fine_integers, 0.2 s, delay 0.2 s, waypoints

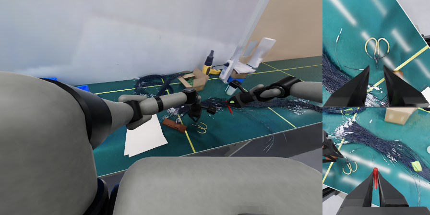R 512 -347 165, 47 30 -83, 56 -83 1, 11. L 468 -167 69, -13 -28 -95, -89 45 -1, 34. Base. Camera 63 58 592, 69 0 -72, 0 -100 0
51181,-34652,16499,-27384,-8363,-8377,1068,46792,-16663,6920,15025,-24442,2481,3446,0,0,0

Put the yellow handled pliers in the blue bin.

51253,-34626,16494,-27475,-8377,-8354,0,46578,-17488,7009,14804,-24730,2379,3463,-1,-41,-8
